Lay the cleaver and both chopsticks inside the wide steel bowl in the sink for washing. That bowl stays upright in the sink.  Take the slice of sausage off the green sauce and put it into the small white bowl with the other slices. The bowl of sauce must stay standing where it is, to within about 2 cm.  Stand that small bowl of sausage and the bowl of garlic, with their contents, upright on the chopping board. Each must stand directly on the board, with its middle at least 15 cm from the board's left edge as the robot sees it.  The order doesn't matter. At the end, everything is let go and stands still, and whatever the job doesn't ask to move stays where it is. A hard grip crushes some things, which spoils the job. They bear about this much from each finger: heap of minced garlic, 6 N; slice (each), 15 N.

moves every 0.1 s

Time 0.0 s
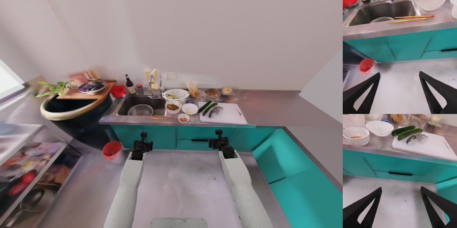C543 R585680365507558581599485501089e578654212 L447686363497563578599512494089e448654212 E500544

Re501500500 B500500497
R501502498e502500499
R505502497e505499498
R507503496499500500500e509499497
R510505493e512498495
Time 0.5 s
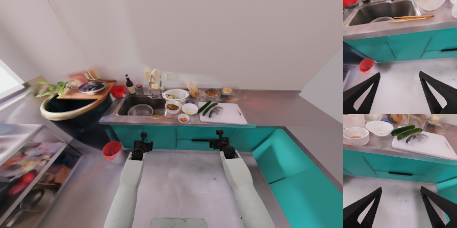C543 R587680364507558581599486502089e580654212 L447686363497563578599512494089e448654212 E500544

R513506492498499499500e515498494
R515507491497499499500e517497493
R518507490e520496493
R520506489498499500500e522496492
R521507487497499500500e524495490
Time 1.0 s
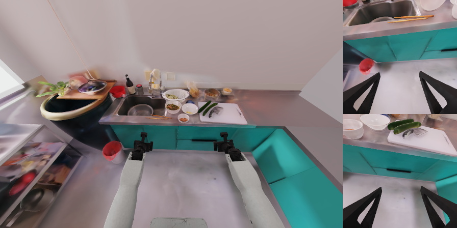C543 R595683360505561579599487503089e589652208 L447686363497563578599512494089e448654212 E500544

R523506487497499500500e527493491
R523505487497499499500e529492490
R526504486497499499500e530491490
R526504485496499499500e531489490
R528503485496499499500e532488490
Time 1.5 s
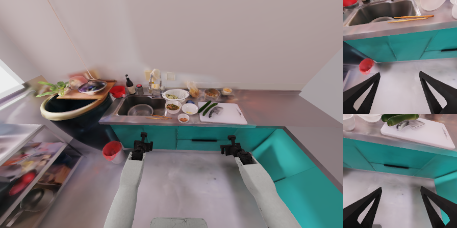C543 R606686354504565576599488505089e603648204 L447686363497563578599512494089e448654212 E500544

R527502485496499500500e533486490
R528501485496499500500e533485490
R528500485496498499500e534483490
R527499485496498499500e534481490
R526498485496498499500e534479491
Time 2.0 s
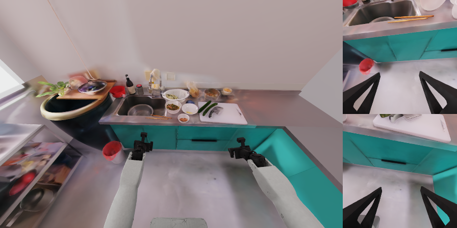C543 R619686347501569572599490508089e619640200 L447686363497563578599512494089e448654212 E500544

R526496485496498499500e534478492
R525495485496498500500e534476492
R524494486496498500500e533475494
R523493487495498499500e532474495
R521492488495498499500e531473497
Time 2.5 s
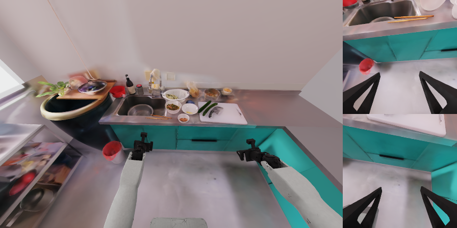C543 R631683341499574567599492511089e635629197 L447686363497563578599512494089e448654212 E500544

R520490489496498500500e530472497
R519490489496498500500e529471498
R518491489495497499500e527471499
R515490490495497499500e526471501
R514489492496498500500e524470502
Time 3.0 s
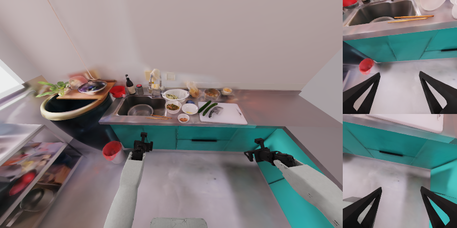C543 R639678337496578563599494514089e648616196 L447686363497563578599512494089e448654212 E500544

R512489492496498500500e523470502
R511490493496498500500e521471503
R510490494496498500500e519472504
R508490494496498499500e518473505
R507489495496498499500e516473505
